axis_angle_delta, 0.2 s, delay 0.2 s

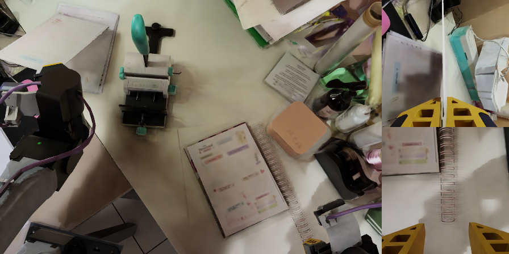R 156 -258 97, 29 22 -93, 58 -82 -1, 37. L 347 330 138, 67 59 -45, 52 7 85, 1. Camera 156 4 758, 23 5 -97, 23 -97 0

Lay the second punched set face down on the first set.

right position: 0.0 0.0 0.0; rotation: -0.51 -0.85 0.13 0.1; gripper: 3.8
left position: 1.1 -1.7 -0.6; rotation: 0.60 -0.51 0.61 10.5; gripper: 0.0
